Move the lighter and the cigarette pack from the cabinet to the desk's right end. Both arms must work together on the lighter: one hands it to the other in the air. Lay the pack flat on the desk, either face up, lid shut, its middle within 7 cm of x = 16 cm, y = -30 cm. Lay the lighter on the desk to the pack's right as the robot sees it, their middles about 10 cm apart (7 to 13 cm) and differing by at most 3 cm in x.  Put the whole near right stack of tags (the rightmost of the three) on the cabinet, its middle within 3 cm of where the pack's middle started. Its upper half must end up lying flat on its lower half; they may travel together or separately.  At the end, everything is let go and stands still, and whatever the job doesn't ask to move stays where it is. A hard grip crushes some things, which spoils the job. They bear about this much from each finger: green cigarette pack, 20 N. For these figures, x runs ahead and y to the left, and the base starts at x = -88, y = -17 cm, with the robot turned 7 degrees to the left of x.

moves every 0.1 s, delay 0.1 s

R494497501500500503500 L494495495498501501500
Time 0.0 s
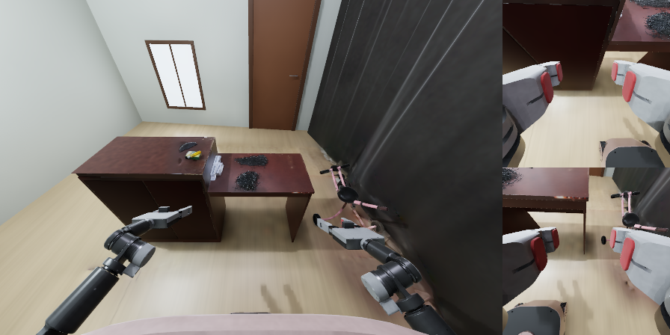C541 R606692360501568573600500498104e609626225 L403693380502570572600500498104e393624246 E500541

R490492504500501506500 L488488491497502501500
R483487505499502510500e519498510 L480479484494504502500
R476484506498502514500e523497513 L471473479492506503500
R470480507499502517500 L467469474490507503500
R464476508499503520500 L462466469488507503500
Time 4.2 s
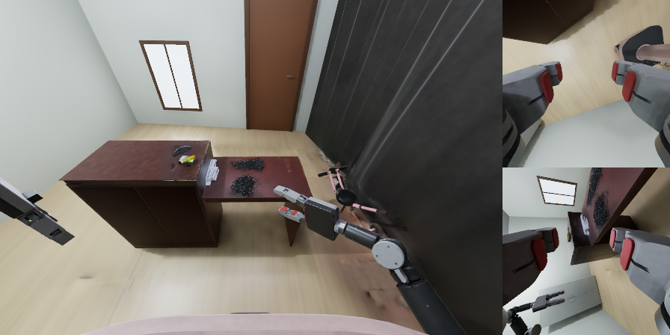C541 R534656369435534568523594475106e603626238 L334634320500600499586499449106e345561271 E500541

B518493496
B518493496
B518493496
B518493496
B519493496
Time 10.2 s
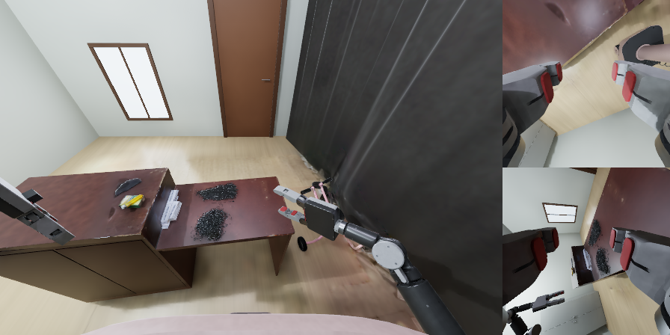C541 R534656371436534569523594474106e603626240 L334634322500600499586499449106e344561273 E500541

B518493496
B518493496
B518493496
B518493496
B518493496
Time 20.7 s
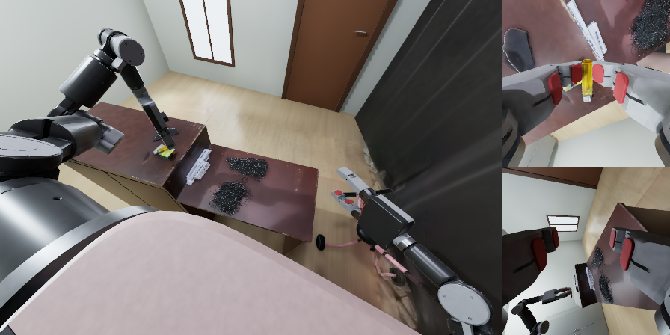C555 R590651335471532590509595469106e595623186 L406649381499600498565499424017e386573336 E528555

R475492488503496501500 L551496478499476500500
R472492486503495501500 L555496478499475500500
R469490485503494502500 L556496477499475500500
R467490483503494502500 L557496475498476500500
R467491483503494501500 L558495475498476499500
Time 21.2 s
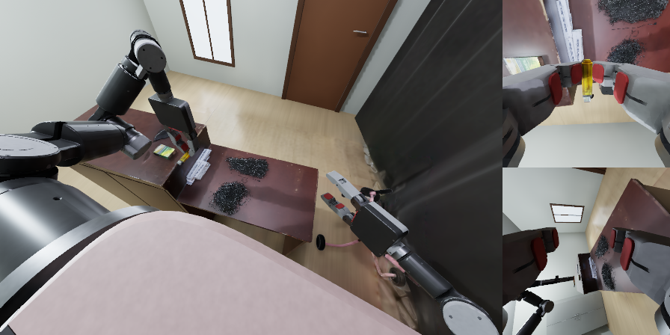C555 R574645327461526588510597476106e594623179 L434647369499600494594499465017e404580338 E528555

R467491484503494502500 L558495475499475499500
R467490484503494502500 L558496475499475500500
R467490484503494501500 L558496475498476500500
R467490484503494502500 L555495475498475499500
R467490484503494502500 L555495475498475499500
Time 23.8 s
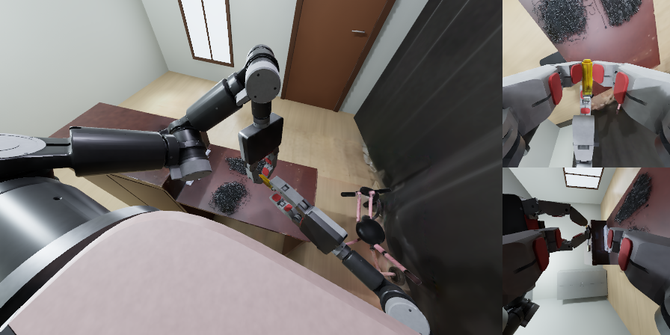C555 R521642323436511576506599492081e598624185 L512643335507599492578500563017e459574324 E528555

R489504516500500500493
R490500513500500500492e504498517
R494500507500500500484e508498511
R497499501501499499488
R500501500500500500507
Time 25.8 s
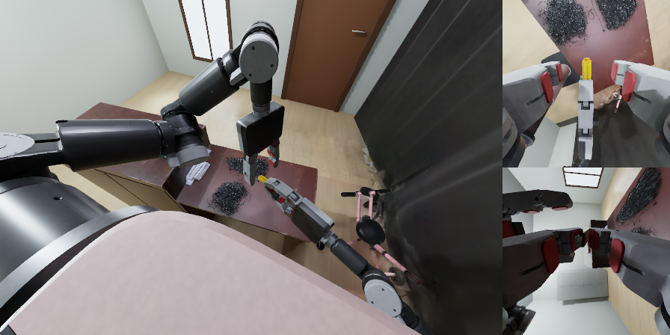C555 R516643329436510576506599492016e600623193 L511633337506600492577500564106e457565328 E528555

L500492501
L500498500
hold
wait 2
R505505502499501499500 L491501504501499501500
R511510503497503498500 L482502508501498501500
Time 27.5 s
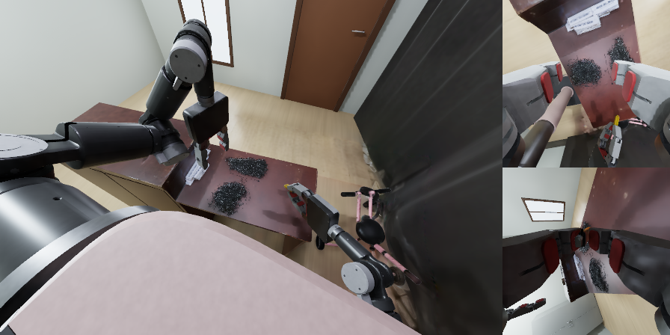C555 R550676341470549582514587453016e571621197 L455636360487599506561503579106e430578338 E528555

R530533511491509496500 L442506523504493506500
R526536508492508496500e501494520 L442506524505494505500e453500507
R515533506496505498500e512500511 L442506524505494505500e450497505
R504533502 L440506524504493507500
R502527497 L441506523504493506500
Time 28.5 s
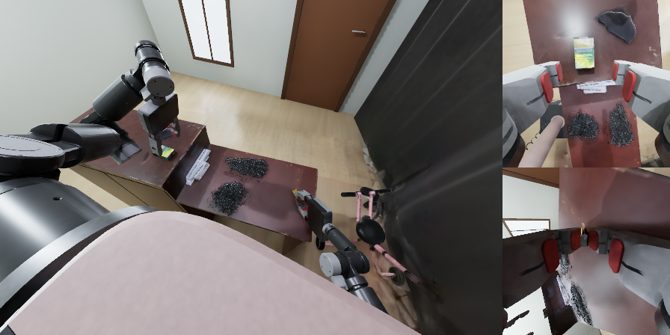C555 R562703343483560578512580441025e573619206 L399642383467593514541501591106e394579338 E528555

R500498500500500500509 L490500503
R500497500500500500510 L498500500
hold
hold
hold
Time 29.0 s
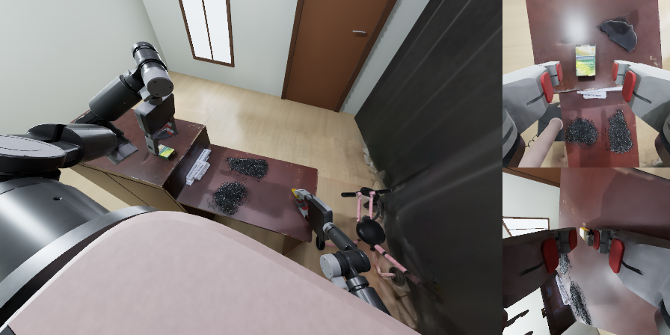C555 R562701344482560578513580442035e574619206 L396643384466593515540501591106e392579337 E528555

hold
hold
R500500500500500500505
hold
hold
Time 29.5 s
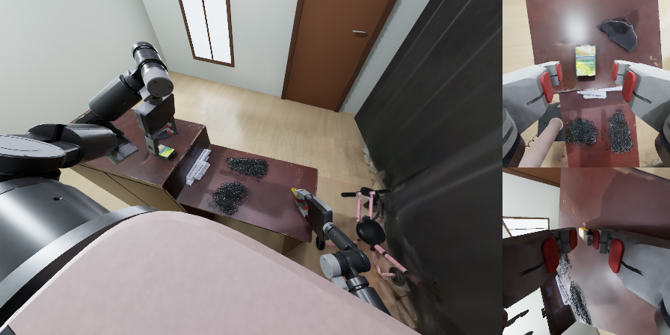C555 R562701344482560578513580442033e574619206 L396643384466593515540501591106e392579337 E528555

hold
hold
hold
hold
hold
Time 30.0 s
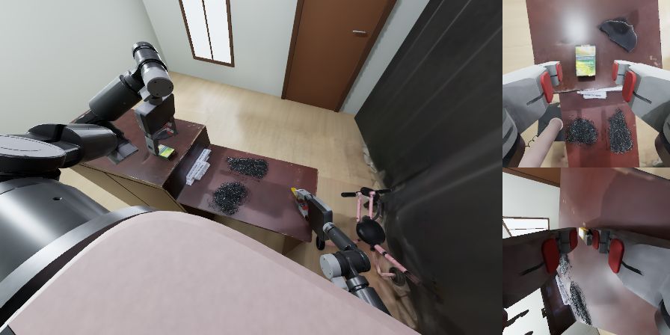C555 R562701344482560578513580442031e574619206 L396643384466593515540501591106e392579337 E528555

hold
hold
hold
hold
hold
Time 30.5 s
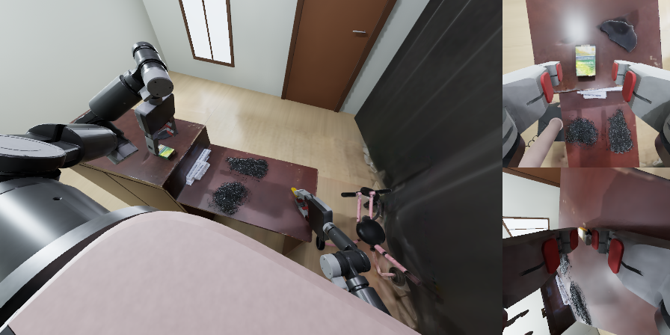C555 R562701344482560578513580442030e574619206 L396643384466593515540501591106e392579337 E528555

hold
hold
hold
hold
hold
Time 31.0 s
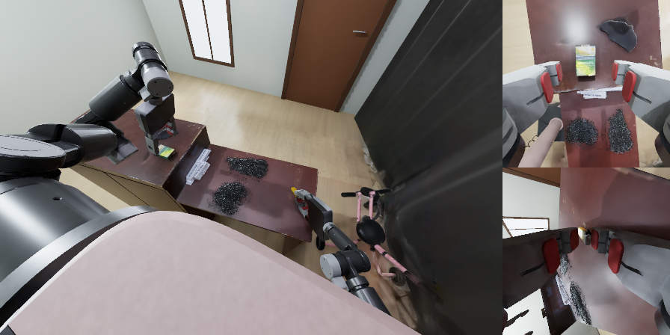C555 R562701344482560578513580442034e574619206 L396643384466593515540501591106e392579337 E528555

hold
hold
hold
hold
hold
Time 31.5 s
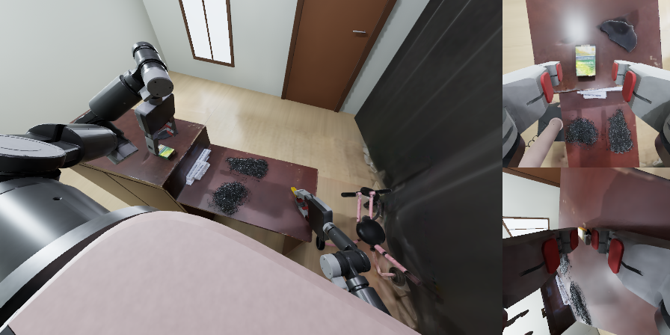C555 R562701344482560578513580442036e574619206 L396643384466593515540501591106e392579337 E528555

hold
hold
hold
hold
hold
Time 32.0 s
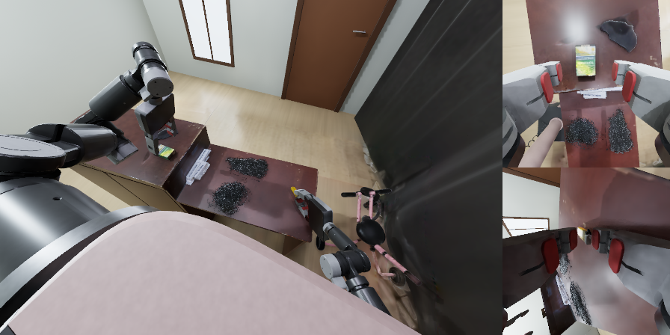C555 R562701344482560578513580442036e574619206 L396643384466593515540501591106e392579337 E528555

hold
hold
hold
hold
hold
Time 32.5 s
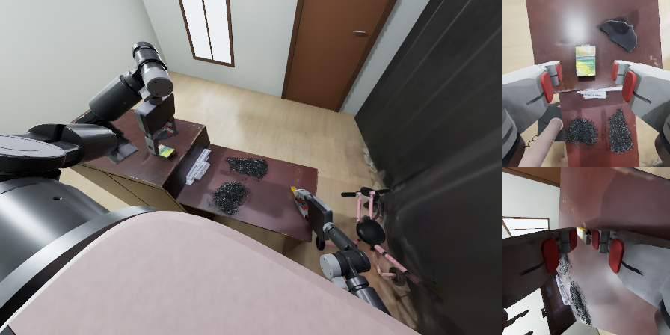C555 R562701344482560578513580442035e574619206 L396643384466593515540501591106e392579337 E528555

hold
hold
hold
hold
hold
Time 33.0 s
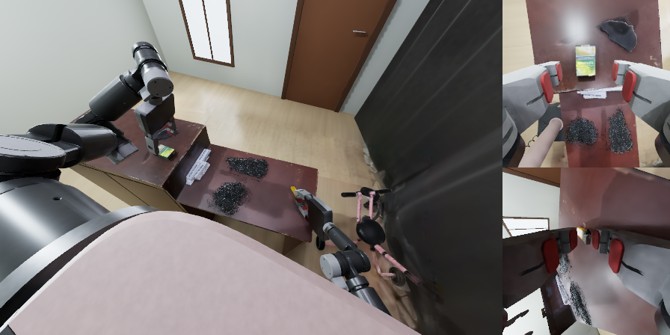C555 R562701344482560578513580442032e574619206 L396643384466593515540501591106e392579337 E528555

hold
hold
hold
hold
hold
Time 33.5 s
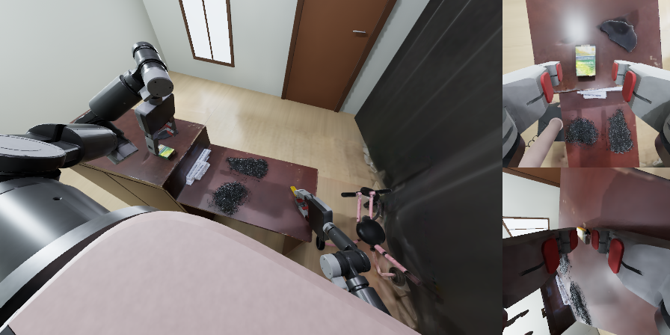C555 R562701344482560578513580442030e574619206 L396643384466593515540501591106e392579337 E528555

hold
hold
hold
hold
hold
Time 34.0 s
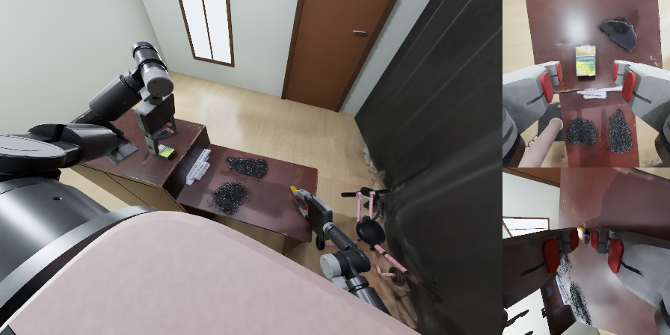C555 R562701344482560578513580442032e574619206 L396643384466593515540501591106e392579337 E528555

hold
hold
hold
hold
hold
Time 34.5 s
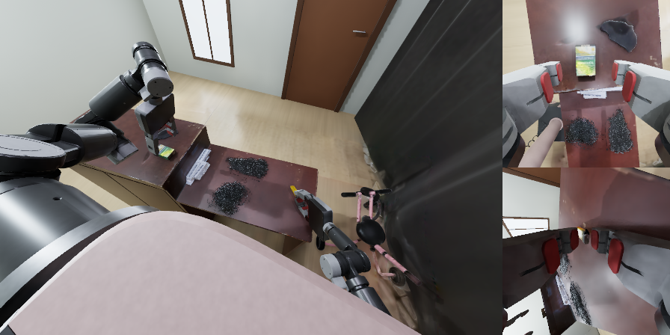C555 R562701344482560578513580442035e574619206 L396643384466593515540501591106e392579337 E528555

hold
hold
hold
hold
hold
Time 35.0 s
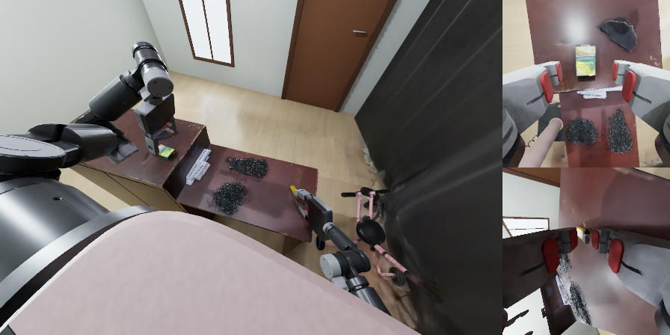C555 R562701344482560578513580442036e574619206 L396643384466593515540501591106e392579337 E528555

hold
hold
hold
hold
hold
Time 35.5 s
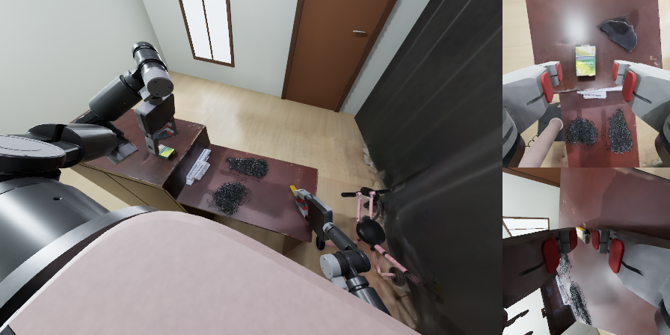C555 R562701344482560578513580442035e574619206 L397643384466593515540501591106e392579337 E528555

hold
hold
hold
hold
hold
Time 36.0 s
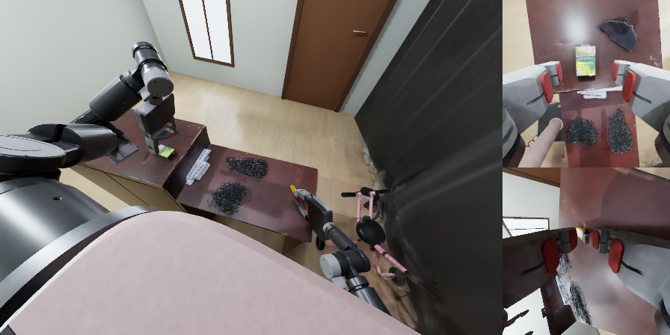C555 R562701344482560578513580442034e574619206 L397643384466593515540501591106e392579337 E528555

hold
hold
hold
hold
hold
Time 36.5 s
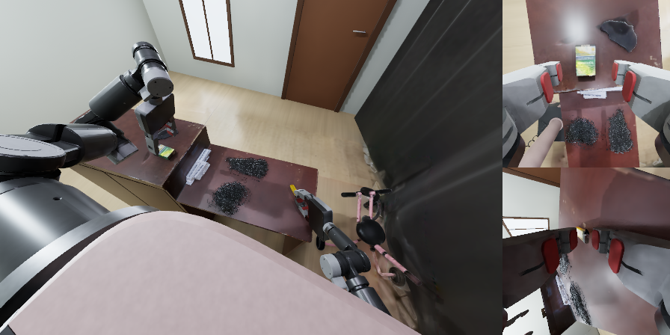C555 R562701344482560578513580442031e574619206 L397643384466593515540501591106e392579337 E528555

hold
hold
hold
hold
hold
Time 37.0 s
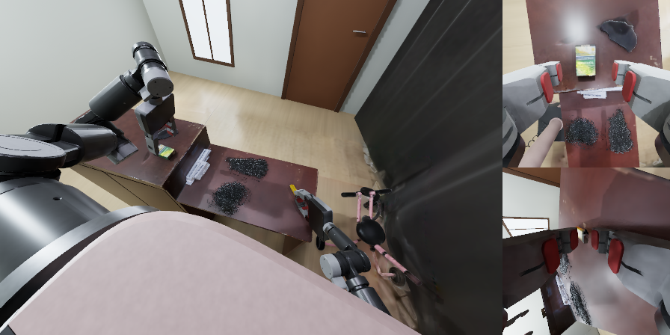C555 R562701344482560578513580442030e574619206 L397643384466593515540501591106e392579337 E528555

hold
hold
hold
hold
hold
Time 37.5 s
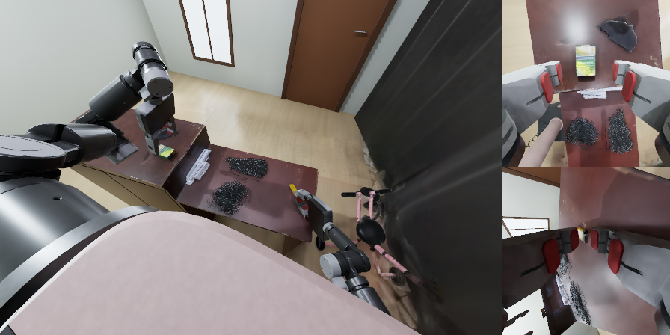C555 R562701344482560578513580442034e575619205 L397643384466593515540501591106e391579337 E528555

hold
R502500490 L496509502500500500493
R504500481 L492518503500500500493
R506499477 L486527503500500500490
R505501472 L483534505500500500489
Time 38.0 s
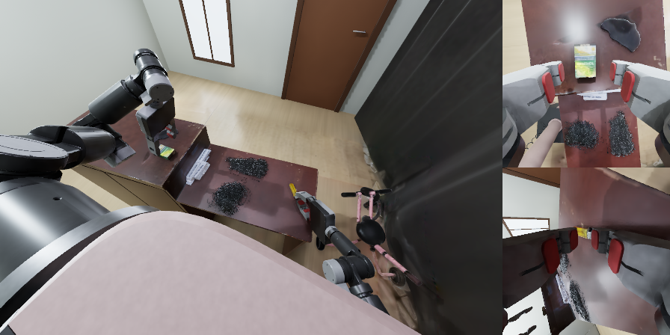C555 R564701338483560578513580442036e576621198 L394650385466593515541500591089e389581335 E528555

R506497473 L485532502499499501495
R506498471 L488526501
R509486471502500500522 L492520502
R511476470504500500525 L493516502
R513469471504500501528e519499458 L496508501500500500485
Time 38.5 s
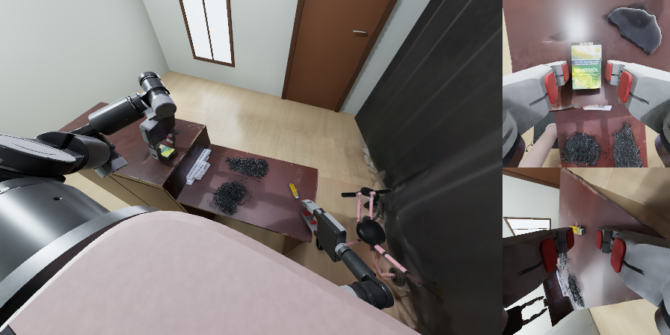C555 R569694323482557580512582444056e580623181 L388663387466593514540500592084e384585331 E528555

R514470470504500501522e522497459 L499502499500500500485
R514470472504500500536 L500500500500500500489
R512471473504500501529 L500500500500500500491
R509478480503500501510 L500500500500500500507
R506487485502500500500
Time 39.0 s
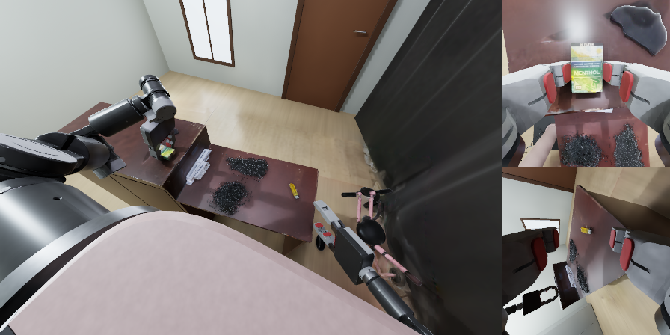C555 R575678309482551584511586451106e588621163 L388664387466593514540501592057e384586330 E528555

R503493493
R500499498
hold
hold
L500494500
L500488500
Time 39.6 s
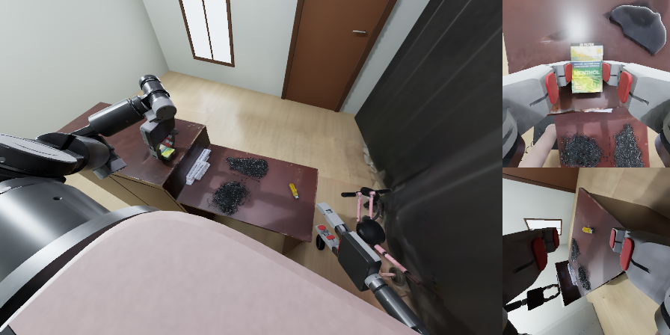C555 R575677307481549585510587452106e589620159 L387663386465593514540501592058e384585330 E528555

L501483501
L500479501
L500482501
L501488501e504499502
L501494501e504502501
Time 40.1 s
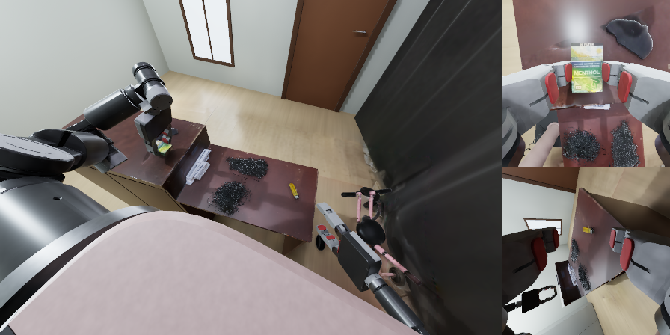C555 R575677307481549585510587452106e589620159 L387654387465593514539501592058e384582332 E528555

hold
hold
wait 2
L510499498500505500500
L519498496500509500500
L533497494500514500500
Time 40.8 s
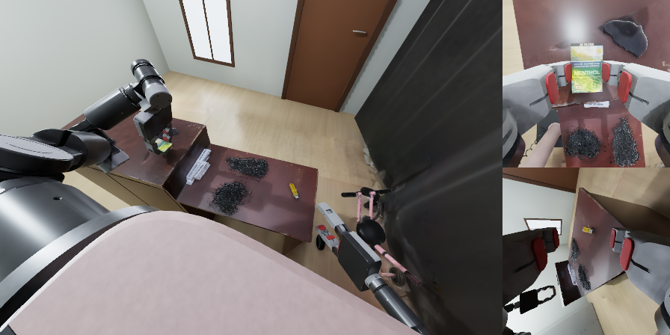C555 R575677307481549585510587452106e589620159 L391653386467593517545500589058e387583333 E528555

L545497492500519500500
L557497490500525500500
L565497488500528500500
L568501487500529500500
L568505487500529499500e529513501
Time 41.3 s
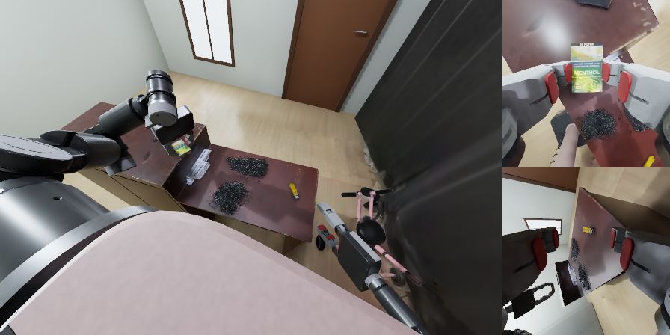C555 R575677307481549585510587452106e589620159 L422652381477593530581501559058e396587334 E528555

L566510487500529500500e528515498
L566513488500528500500
L565517486499527500500
L563519487500527500500
L563520488500527500500e525518489
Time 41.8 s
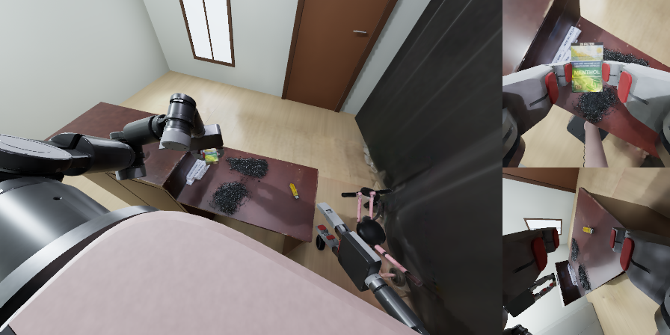C555 R575677307481549585510587452106e589620159 L458660375497593537600500508058e409593334 E528555

L562521488500527500500e527520486
L566521486499527499500
L564520486500527500500
L561520488500527501500e526509489
L562520488500527501500e529511486
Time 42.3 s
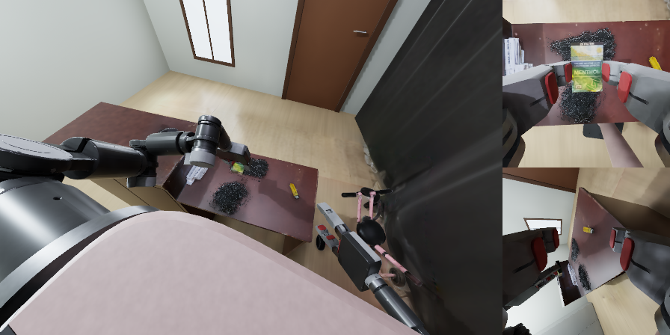C555 R575677307481549585510587452106e589620159 L493671369516593534589501455059e421597330 E528555

L563521488500526500500
L564520488500526499500
L560522490500525500500e533498489
L559523490500525500500e540497485
L549532489499519500500
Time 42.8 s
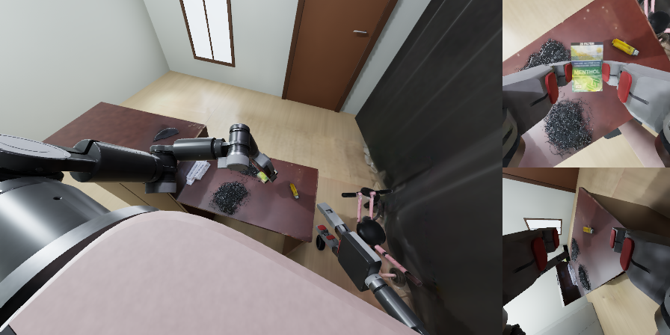C555 R575677307481549585510587452106e589620159 L527684362530593521556501417059e437598325 E528555

L535540492499514500500
L519538496500508499500
L499540501e513510480
L500529499e512509481
L500519497
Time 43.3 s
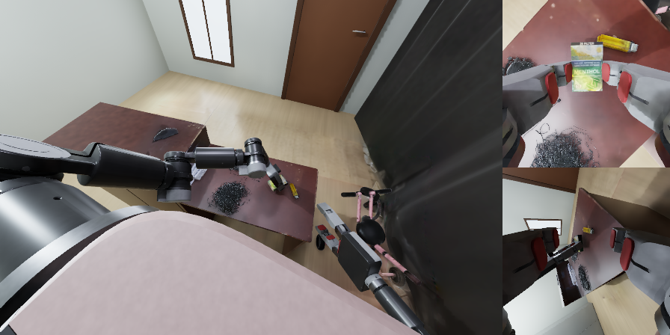C555 R575677307481549585510587452106e589620159 L536703361533593517545500411059e447598319 E528555

L499508499499499501513
L501500499500500500513
L501498501500500500515
L501497500500500500511
L501498500
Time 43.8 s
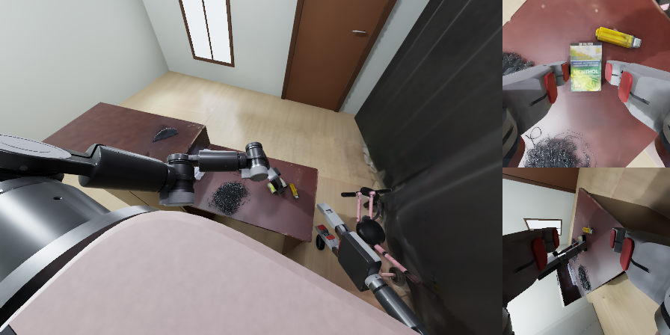C555 R575677307481549585510587452106e589620159 L536704361532593517546500411083e449598317 E528555

hold
hold
hold
hold
L497491498
L495481497
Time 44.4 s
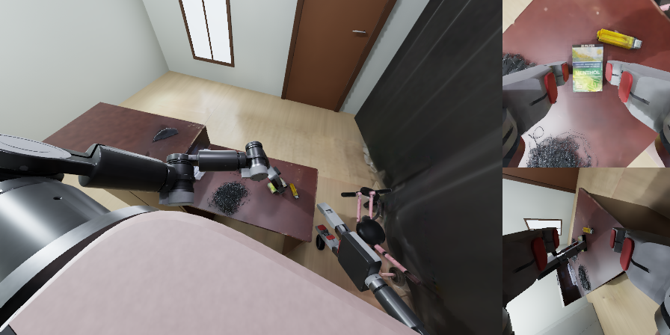C555 R575677307481549585510587452106e589620159 L536702360533593516545500411082e447598318 E528555

L493469497500499499506
L486463497499499500506
L470466502498495501500
L456473507497491502500e479511500
L447487512496488503519e477512498
